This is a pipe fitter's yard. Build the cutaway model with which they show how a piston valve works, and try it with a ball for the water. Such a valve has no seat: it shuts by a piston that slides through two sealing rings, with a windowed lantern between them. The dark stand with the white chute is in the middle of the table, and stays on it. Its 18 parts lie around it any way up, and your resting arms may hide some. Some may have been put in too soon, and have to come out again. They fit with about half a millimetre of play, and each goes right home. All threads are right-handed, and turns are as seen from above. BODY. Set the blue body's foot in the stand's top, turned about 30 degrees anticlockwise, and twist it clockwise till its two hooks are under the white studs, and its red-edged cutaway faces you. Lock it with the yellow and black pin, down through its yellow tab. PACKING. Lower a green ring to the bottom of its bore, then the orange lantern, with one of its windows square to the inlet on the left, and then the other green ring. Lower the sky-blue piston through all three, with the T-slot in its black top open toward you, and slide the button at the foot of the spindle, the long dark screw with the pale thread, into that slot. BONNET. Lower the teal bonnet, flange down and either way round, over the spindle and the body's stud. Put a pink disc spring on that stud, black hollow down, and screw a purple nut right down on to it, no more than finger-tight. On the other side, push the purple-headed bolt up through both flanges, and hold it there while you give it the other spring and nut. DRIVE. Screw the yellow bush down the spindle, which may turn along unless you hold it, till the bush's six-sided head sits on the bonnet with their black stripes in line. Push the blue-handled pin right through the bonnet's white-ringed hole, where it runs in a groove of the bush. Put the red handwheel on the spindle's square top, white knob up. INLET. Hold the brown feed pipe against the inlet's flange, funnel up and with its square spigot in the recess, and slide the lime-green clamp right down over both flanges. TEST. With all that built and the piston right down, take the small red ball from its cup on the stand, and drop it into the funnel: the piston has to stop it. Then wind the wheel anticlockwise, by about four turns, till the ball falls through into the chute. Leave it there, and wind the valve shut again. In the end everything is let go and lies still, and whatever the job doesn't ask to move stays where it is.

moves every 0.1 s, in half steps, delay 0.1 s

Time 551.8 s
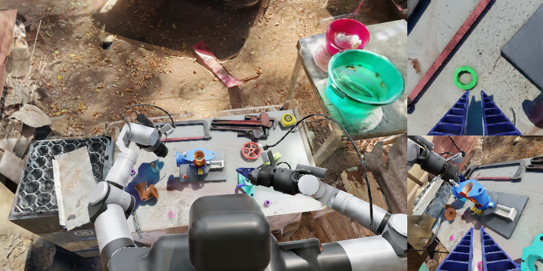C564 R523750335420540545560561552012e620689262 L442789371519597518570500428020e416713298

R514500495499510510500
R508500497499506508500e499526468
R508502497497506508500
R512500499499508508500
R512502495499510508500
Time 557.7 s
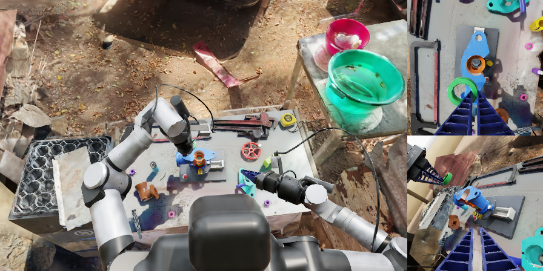C564 R527750334422532553558567545012e620698250 L479744354526596504514500401008e420690307

L528546480500512502492e508510501
L523534486500510500492e504502500
L515522489500508500492
L511520493
L507520495
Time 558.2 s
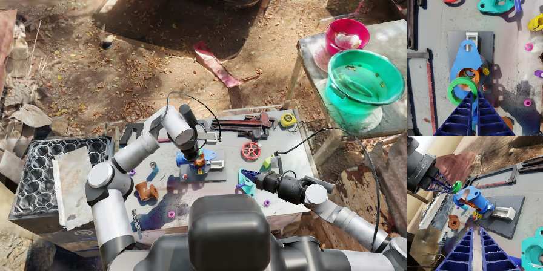C564 R527750334422532553558567545012e620698250 L484752351526596502506500400008e421693307

L504520496
L504516496500502500492
L504514496
L504512498
L504512498500502500492
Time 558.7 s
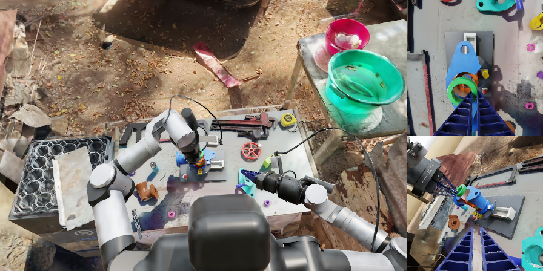C564 R527750334422532553558567545012e620698250 L485756350526596502505500400008e421695307

L502514498
L500510498
L500504498e498492502
Le498490502
hold
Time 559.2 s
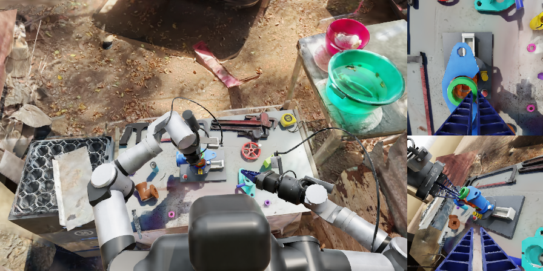C564 R527750334422532553558567545012e620698250 L486758350526596501505500400008e422695307

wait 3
L502500500
L502502500
L502504500
L500510500
L500514498
L500516498
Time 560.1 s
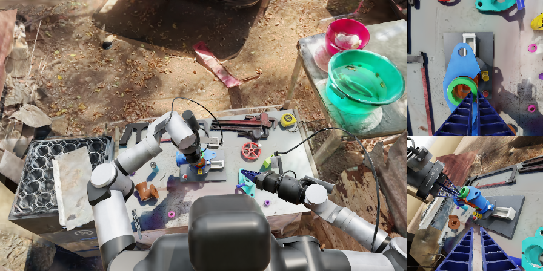C564 R527750334422532553558567545012e620698250 L486759350526596502505500400008e421695307

L500516498
L500516500
L500516500
L500516500
L498516500
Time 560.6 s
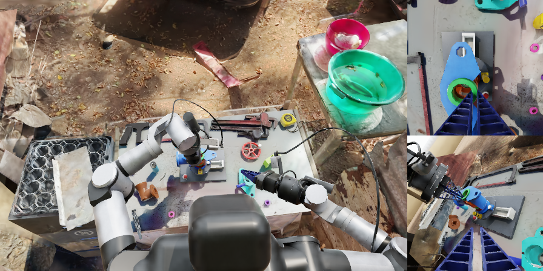C564 R527750334422532553558567545012e620698250 L486762350526596502505500400008e422696306

L498516500
L498510500
L500506500
L500504500
hold
